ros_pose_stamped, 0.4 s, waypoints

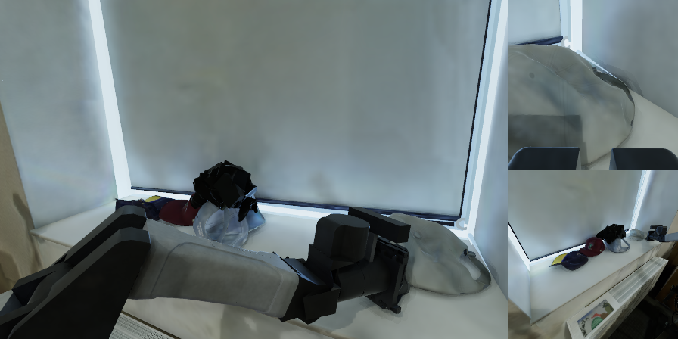R 502 -557 10, 65 -73 -20, -74 -67 1, 2. Camera 52 -426 335, 93 28 -22, 28 -96 -6
pose: {position: {x: 0.5018, y: -0.5570, z: 0.0099}, orientation: {x: 0.710, y: -0.313, z: 0.575, w: 0.261}}
gripper: {position: 0.0016}

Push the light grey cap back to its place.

pose: {position: {x: 0.5248, y: -0.5489, z: 0.0071}, orientation: {x: 0.701, y: -0.302, z: 0.595, w: 0.252}}
gripper: {position: 0.0040}
